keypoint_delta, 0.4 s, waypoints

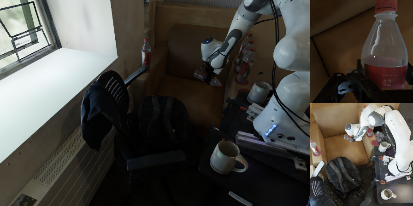R 429 729 1112, 31 94 15, -63 32 -71, 63. Camera 588, 1 65 76, 100 -1 0

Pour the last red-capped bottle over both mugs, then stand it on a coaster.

R499501500475513470526487527
